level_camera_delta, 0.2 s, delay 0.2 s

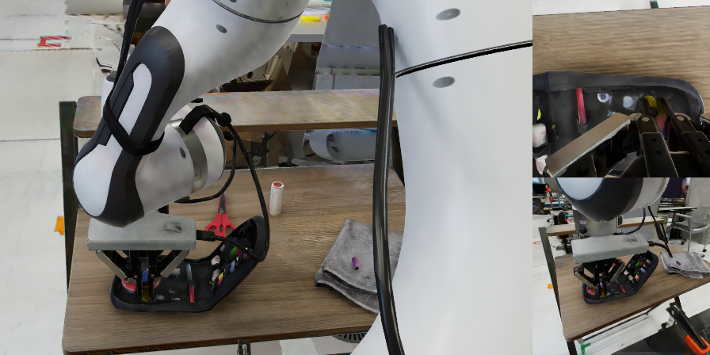R -143 673 731, 0 100 -1, -100 0 -9, 12. Camera 704, 3 54 84, 100 -5 0

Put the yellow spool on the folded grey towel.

R518437503501502500488
